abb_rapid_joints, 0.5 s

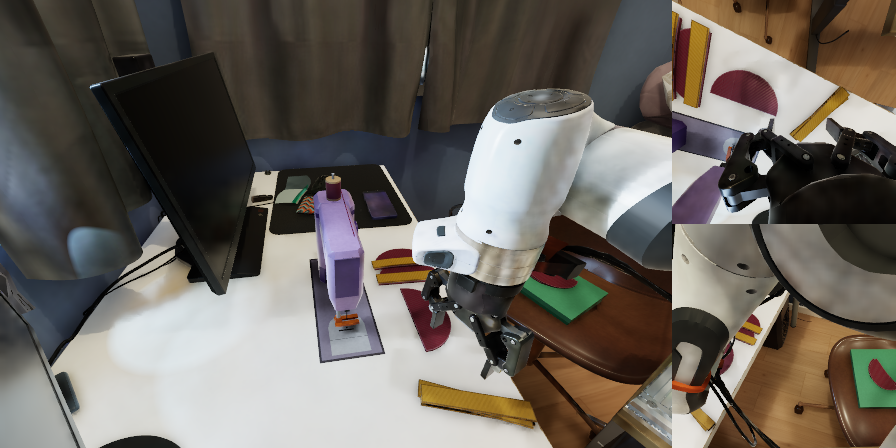R joints 27 19 29 -140 -25 155 -13, 242 412 62, -1 0 -100, -100 -2 1, 89. Camera 98 691 460, 74 -39 -55, -48 -88 -2
MoveAbsJ [27.0,19.5,28.7,-139.7,-24.7,155.3,-13.4], vmax, fine, tool0;
g_MoveTo 88.6;

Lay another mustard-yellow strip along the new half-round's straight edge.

MoveAbsJ [35.4,16.7,24.9,-143.0,-21.3,157.3,15.7], vmax, fine, tool0;
